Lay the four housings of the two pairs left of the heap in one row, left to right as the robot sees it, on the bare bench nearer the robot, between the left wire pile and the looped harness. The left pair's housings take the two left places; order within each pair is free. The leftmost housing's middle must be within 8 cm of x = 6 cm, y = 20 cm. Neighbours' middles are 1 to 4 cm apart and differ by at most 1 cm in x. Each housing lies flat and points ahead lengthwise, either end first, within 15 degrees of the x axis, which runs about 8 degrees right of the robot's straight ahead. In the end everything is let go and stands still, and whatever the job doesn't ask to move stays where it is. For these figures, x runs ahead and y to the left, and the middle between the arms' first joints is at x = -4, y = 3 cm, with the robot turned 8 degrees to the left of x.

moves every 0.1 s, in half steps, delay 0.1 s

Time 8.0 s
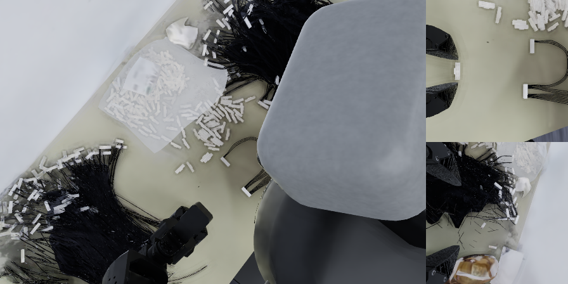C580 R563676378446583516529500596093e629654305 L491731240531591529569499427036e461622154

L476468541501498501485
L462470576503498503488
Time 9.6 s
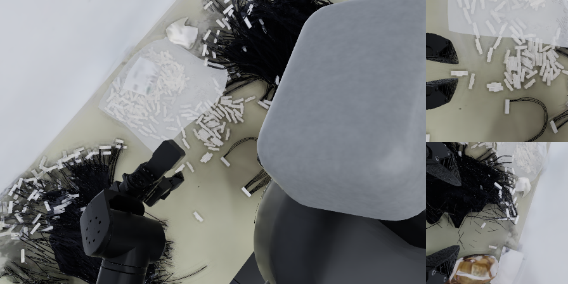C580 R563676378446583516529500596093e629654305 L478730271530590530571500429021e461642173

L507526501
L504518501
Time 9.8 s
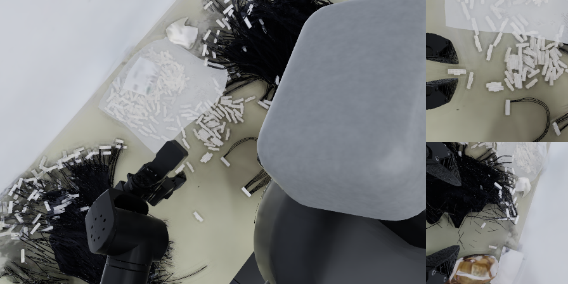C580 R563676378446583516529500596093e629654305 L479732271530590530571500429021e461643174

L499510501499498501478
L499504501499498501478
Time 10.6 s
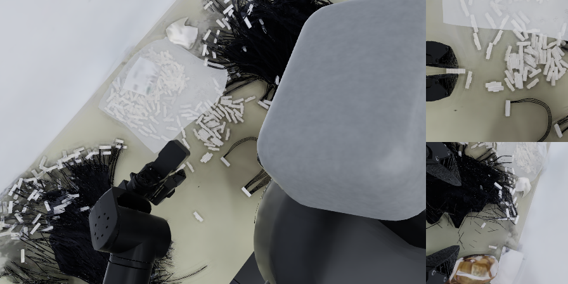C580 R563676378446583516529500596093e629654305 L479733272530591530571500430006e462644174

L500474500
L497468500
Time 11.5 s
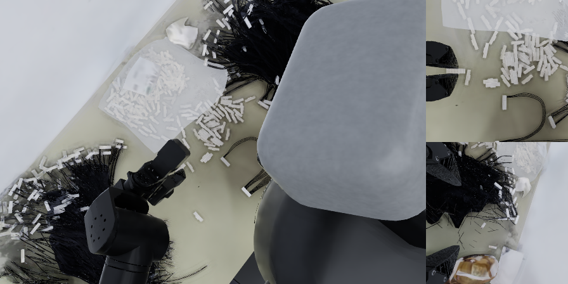C580 R563676378446583516529500596093e629654305 L480728271532590528565500424006e459641174

L521498462500560500494
L522504450499574501494
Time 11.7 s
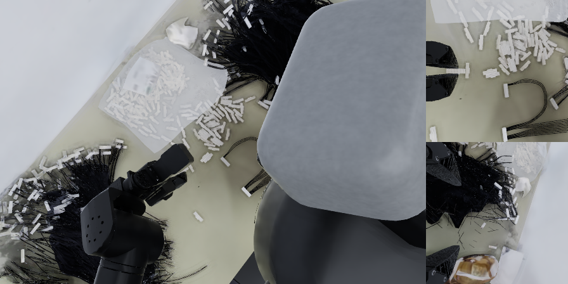C580 R563676378446583516529500596093e629654305 L482727269537590523553500415006e458639174

L523506445499580501494
L523504448499582501494
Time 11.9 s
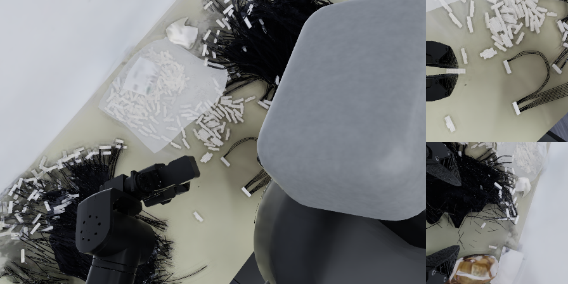C580 R563676378446583516529500596093e629654305 L485727263541590512527500404006e456638175

L526504451499584501494
L528502452501584501494e496518540
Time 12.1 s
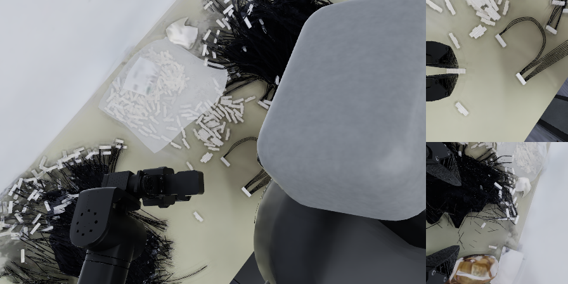C580 R563676378446583516529500596093e629654305 L489727256542591495489500401006e454638179

L528502452500582500494e500522541
L527506459500574500494
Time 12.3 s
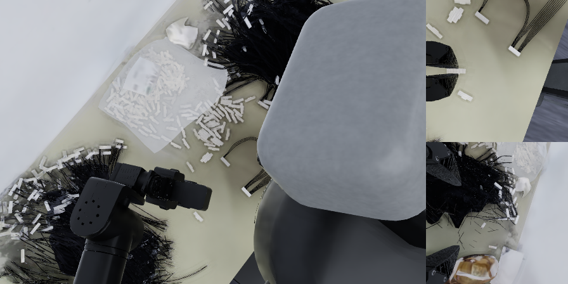C580 R563676378446583516529500596093e629654305 L492727250539591483460500408006e453639183

L524508465500570500494
L519516471500552500494
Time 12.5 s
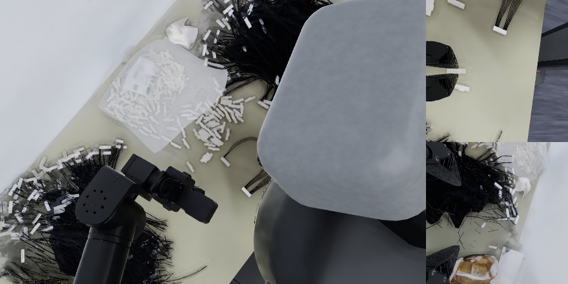C580 R563676378446583516529500596093e629654305 L494728247533591474439500421006e453641187

L513522482500534500494
L505522491500516500494
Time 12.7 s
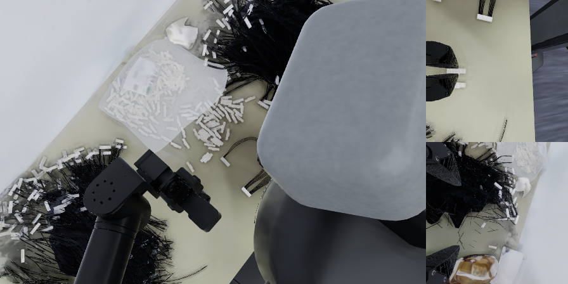C580 R563676378446583516529500596093e629654305 L495730245530591471431500428006e453642190

L501520499
L501514501
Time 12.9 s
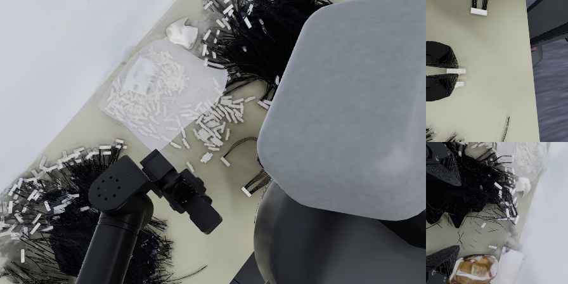C580 R563676378446583516529500596093e629654305 L495732244529591469428499431006e454643192

L504510501
L506506500
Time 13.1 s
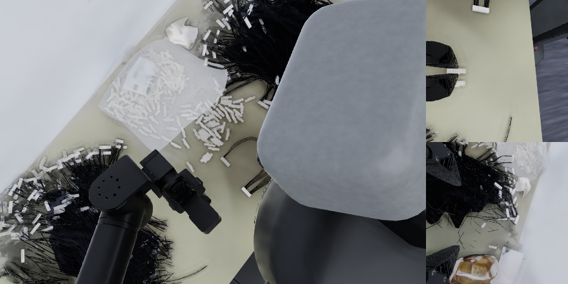C580 R563676378446583516529500596093e629654305 L495733244528591469428499431006e454643192

L506504500
L506502500
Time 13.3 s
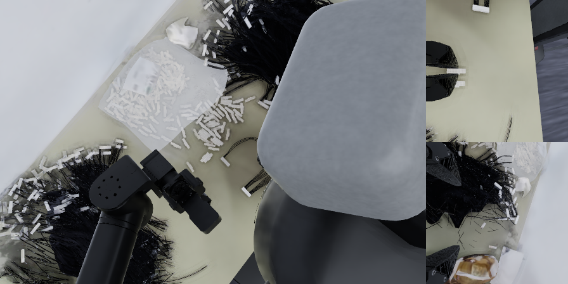C580 R563676378446583516529500596093e629654305 L495733244528591469428499431006e454644192

L506502500
L504502501
L504502501e495494506
hold
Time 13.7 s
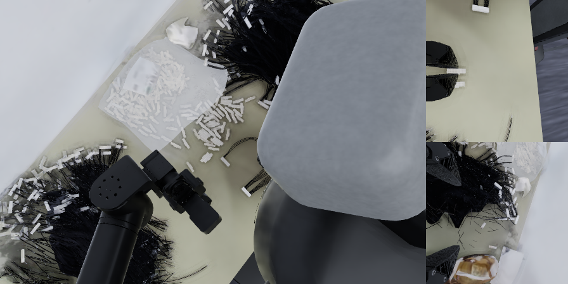C580 R563676378446583516529500596093e629654305 L495733244529591469428500431006e454644192

hold
L500498500500500500514
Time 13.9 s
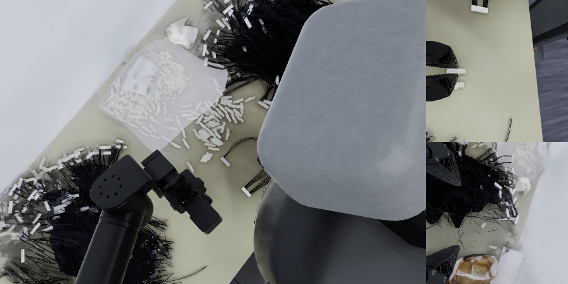C580 R563676378446583516529500596093e629654305 L495734244529591469427500431006e453643193

L500498500500500500510
L500488500500500500508
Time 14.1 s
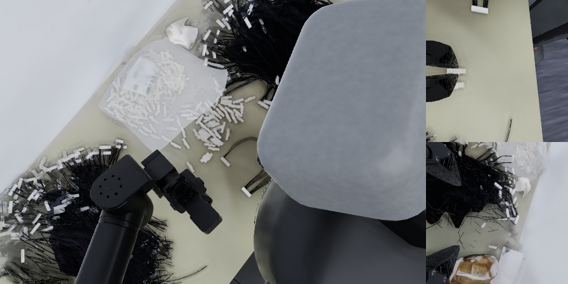C580 R563676378446583516529500596093e629654305 L496733244529591469427500431010e453643192

L500478500
L494472524499498501522
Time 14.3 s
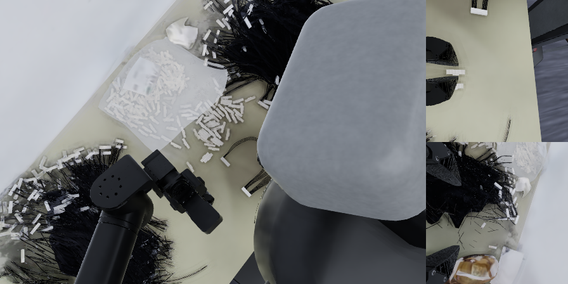C580 R563676378446583516529500596093e629654305 L496732244529591469428500431014e453643192

L491468548499496501522
L488474590501494501517
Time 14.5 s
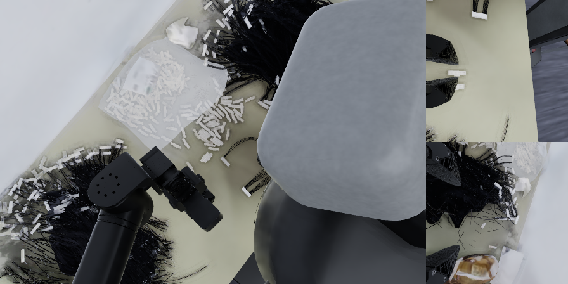C580 R563676378446583516529500596093e629654305 L496728248530590469429500430030e453643195

L485482614501494501506
L484490627501492501500e497498609
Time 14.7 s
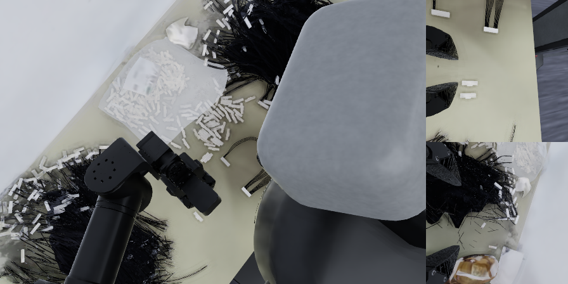C580 R563676378446583516529500596093e629654305 L495727256531590470430500429035e453643201

L484496627501492501500e503492615
L485504598500494503500
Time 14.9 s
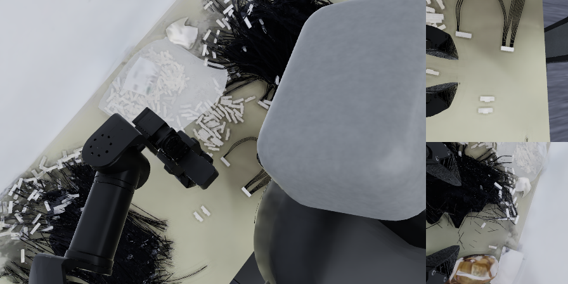C580 R563676378446583516529500596093e629654305 L494726268532590471432500427035e453643211

L492508574
L497506538
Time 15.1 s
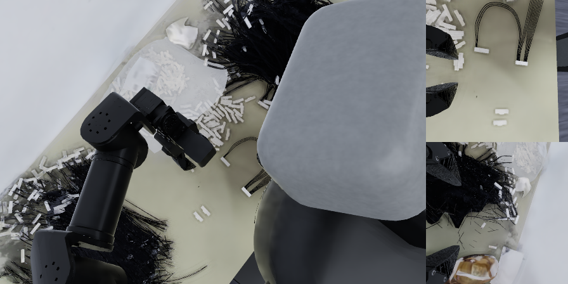C580 R563676378446583516529500596093e629654305 L492727278531591472433500425035e454643219

L499502516
hold
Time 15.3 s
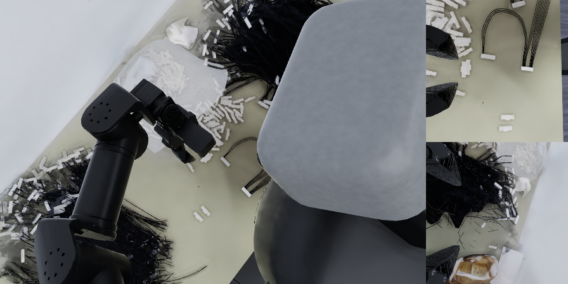C580 R563676378446583516529500596093e629654305 L492727281531591472434499425035e455643223

hold
hold
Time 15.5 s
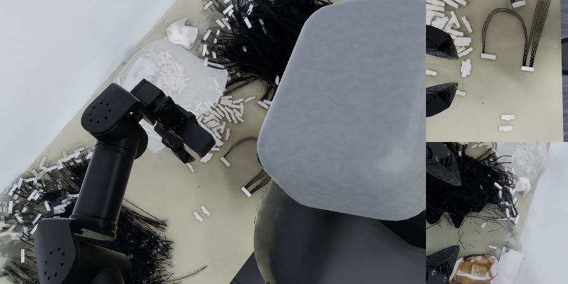C580 R563676378446583516529500596093e629654305 L492727281531591472434499425035e455643223

L506510497
L512518492500498500500
L517526488
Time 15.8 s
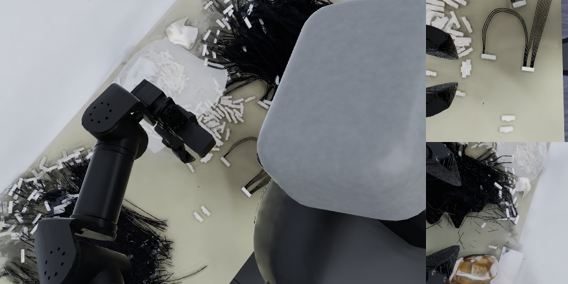C580 R563676378446583516529500596093e629654305 L493728281531591472434500425035e455643223

L515530487
L508524491
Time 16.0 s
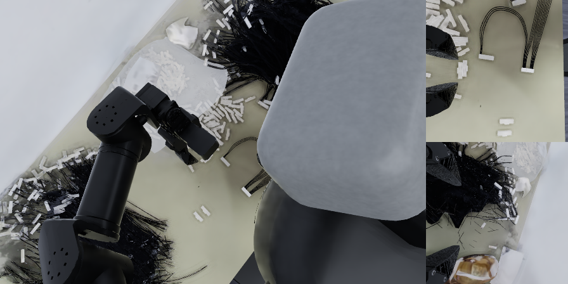C580 R563676378446583516529500596093e629654305 L494731280531591472434500425035e456644222

L504516496
L503508500500500500484e496494504
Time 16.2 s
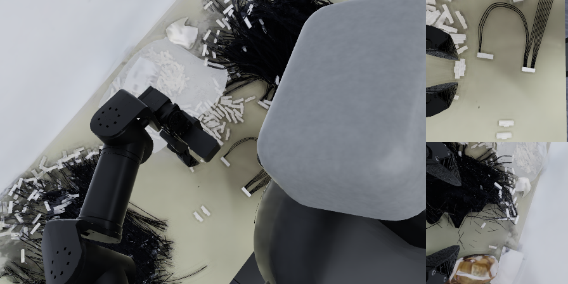C580 R563676378446583516529500596093e629654305 L495733279531591472434499425035e457645222

L501504499500500500484e494492503
L499500499500500500488
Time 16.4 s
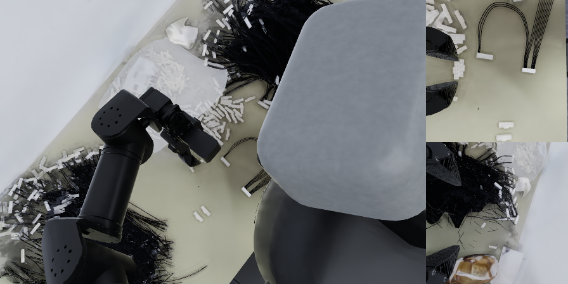C580 R563676378446583516529500596093e629654305 L495734279532591472434500425030e456645223

L500500500500500500492
L499500499500500500492
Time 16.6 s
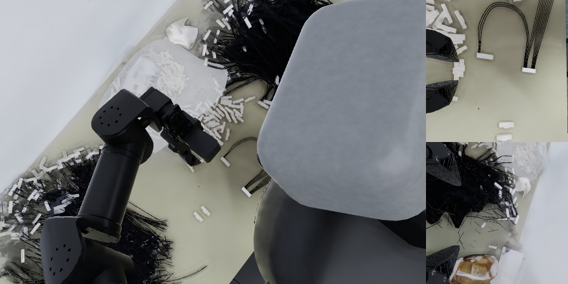C580 R563676378446583516529500596093e629654305 L495734279532591472434500425028e456644223

L499500499500500500492
L499492499
L500484500
L497474500
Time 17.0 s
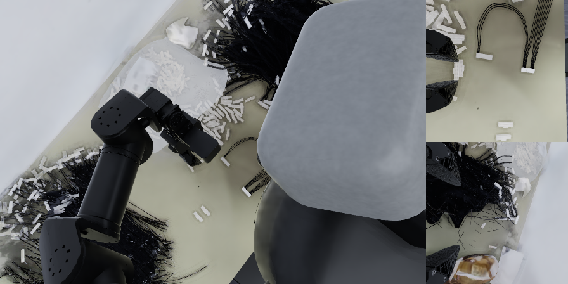C580 R563676378446583516529500596093e629654305 L495733279532591472434500425028e456644223

L496470502
L496480502
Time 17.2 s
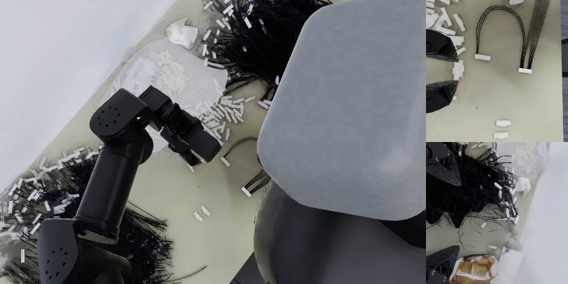C580 R563676378446583516529500596093e629654305 L495729279532590472434500424028e455643222

L496492499
L497500497
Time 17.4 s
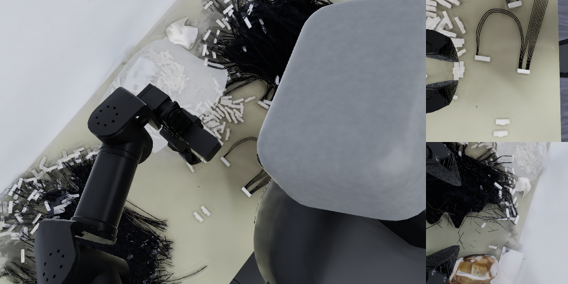C580 R563676378446583516529500596093e629654305 L495729279532591472434500425028e454643222

L496500499
hold
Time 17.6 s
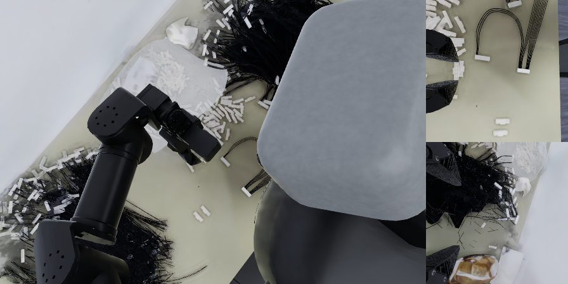C580 R563676378446583516529500596093e629654305 L495729279532591472434500425028e454643222

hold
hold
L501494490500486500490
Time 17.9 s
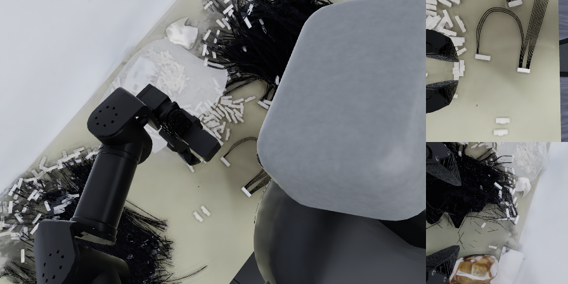C580 R563676378446583516529500596093e629654305 L495729279532591472434500425028e454643221

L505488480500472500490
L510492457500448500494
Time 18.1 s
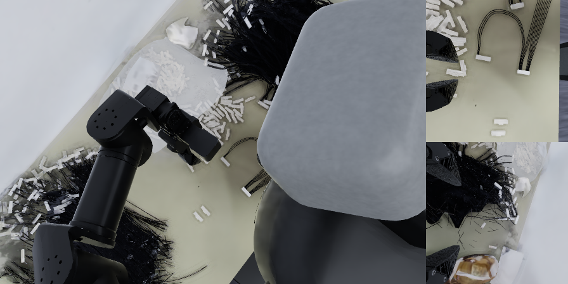C580 R563676378446583516529500596093e629654305 L495728278533591474440499420023e454643218

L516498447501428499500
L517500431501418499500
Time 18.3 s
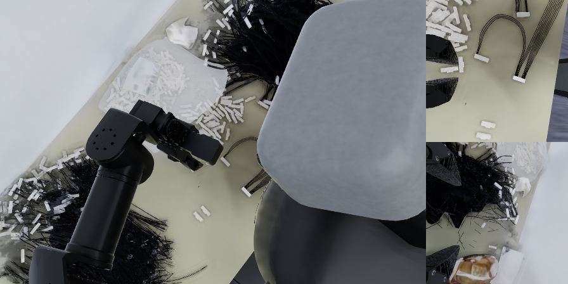C580 R563676378446583516529500596093e629654305 L495727275537591482458499409019e453643207

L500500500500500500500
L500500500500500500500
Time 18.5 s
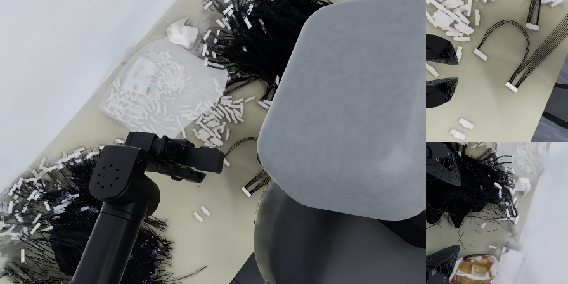C580 R563676378446583516529500596093e629654305 L496728269541591489476499403019e453643196

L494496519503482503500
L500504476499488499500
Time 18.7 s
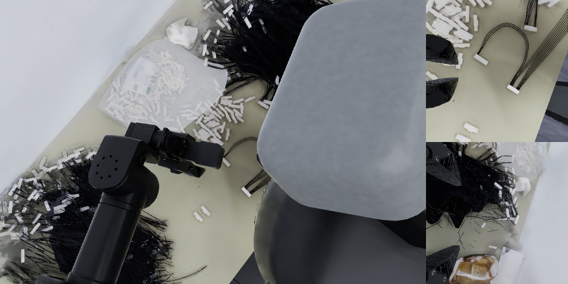C580 R563676378446583516529500596093e629654305 L495728270540591491480499402019e453643197

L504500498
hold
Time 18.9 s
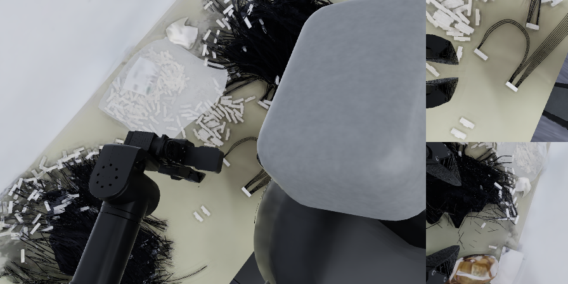C580 R563676378446583516529500596093e629654305 L496727270540591491480499402019e453643195

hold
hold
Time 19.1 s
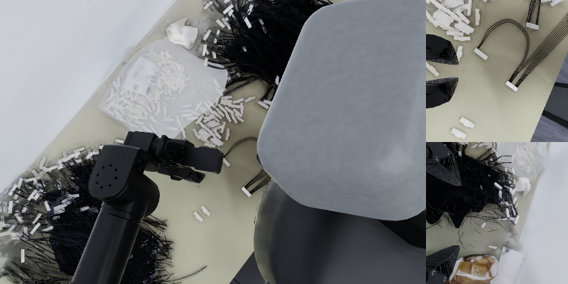C580 R563676378446583516529500596093e629654305 L496727270541591491480499402019e453643195

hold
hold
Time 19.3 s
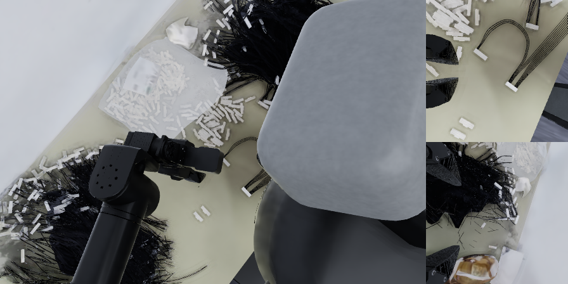C580 R563676378446583516529500596093e629654305 L496727270541591491480499402019e453643195

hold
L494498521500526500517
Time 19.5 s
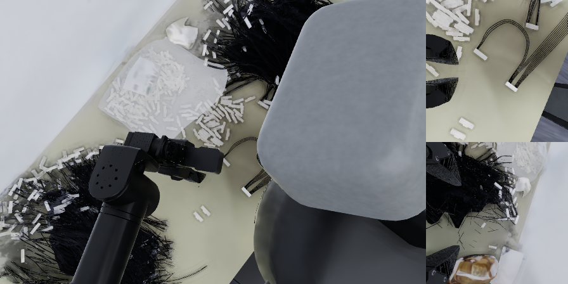C580 R563676378446583516529500596093e629654305 L496727270541591491480500402019e453643196

L486496542501550499517
L478496559503560500514
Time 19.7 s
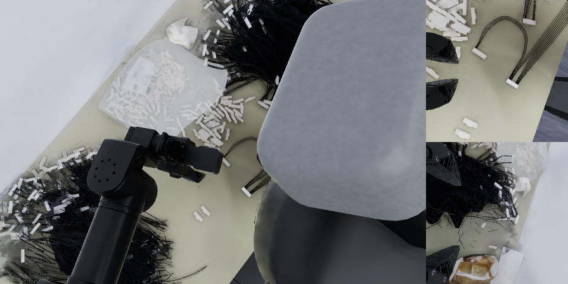C580 R563676378446583516529500596093e629654305 L496727274540590485463501407031e453643203

L475500556500562500505
L486500536499536501500
